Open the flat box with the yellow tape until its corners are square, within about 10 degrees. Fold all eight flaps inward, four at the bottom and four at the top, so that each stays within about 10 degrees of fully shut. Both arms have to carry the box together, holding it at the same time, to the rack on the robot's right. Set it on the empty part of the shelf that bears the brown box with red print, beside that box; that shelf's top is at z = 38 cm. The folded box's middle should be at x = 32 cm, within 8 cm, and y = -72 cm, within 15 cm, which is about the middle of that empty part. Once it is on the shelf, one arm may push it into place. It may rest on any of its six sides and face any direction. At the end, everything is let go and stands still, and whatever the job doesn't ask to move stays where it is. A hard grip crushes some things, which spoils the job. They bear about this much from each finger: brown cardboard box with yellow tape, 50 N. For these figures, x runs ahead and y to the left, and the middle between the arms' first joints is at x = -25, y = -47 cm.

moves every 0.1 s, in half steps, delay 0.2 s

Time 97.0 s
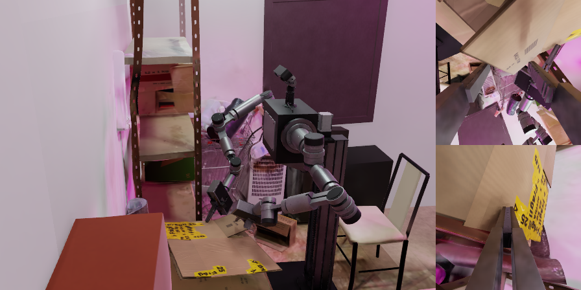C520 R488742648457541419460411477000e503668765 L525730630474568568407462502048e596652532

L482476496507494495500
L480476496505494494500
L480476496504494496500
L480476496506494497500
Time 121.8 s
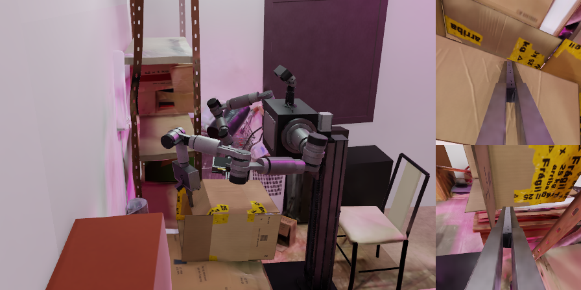C520 R511718687492536407401490505000e501663824 L475706616515599503451505587000e521637577

L526508505501498492500
L528506505501498490500
L528508503501500490500
L528508505501500492500
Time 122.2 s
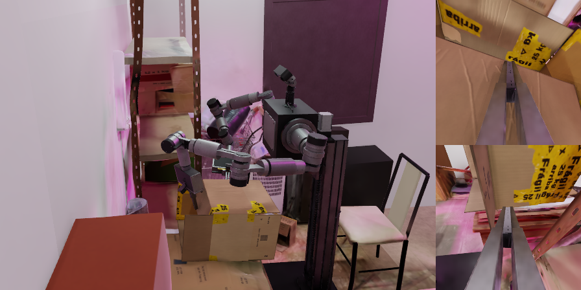C520 R511718687492536407401490505000e501663824 L480708617521598504451508587000e521639576

L528508505501498492500
L528508505501498490500
L520506502501500494500
L503492506502500500500
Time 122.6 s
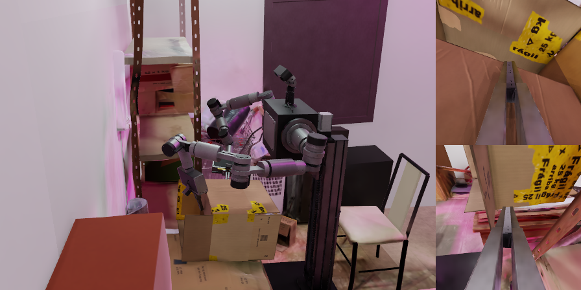C520 R511718687492536407401490505000e501663824 L485710618527596504451510586000e521640576

L491480511504498504500
L489478513503498506500
L489478513503498506500
L487476513503498506500
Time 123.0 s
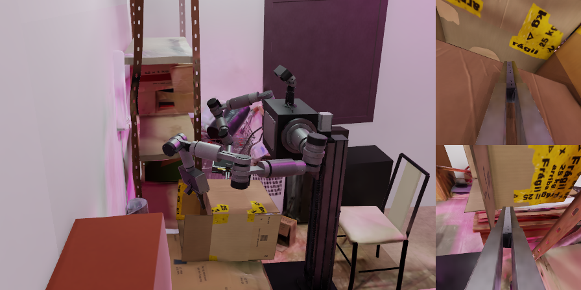C520 R511718687492536407401490505000e501663824 L485707619526596506450508586000e521640575

L487476513501500506500
L489478513501500506500
L493486509
L491484509502498504500
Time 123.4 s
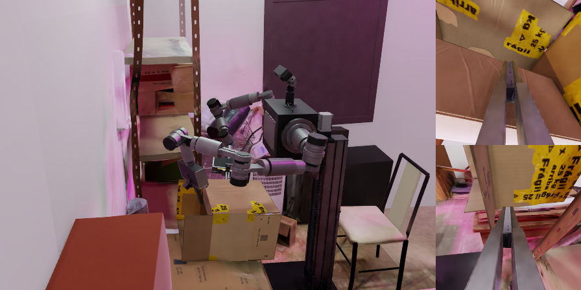C520 R511718687492536407401490505000e501663824 L483702621521597508449504586000e522637575

L489480511503498506500
L487478513503498506500
L489478513503498506500
L489476513503498506500
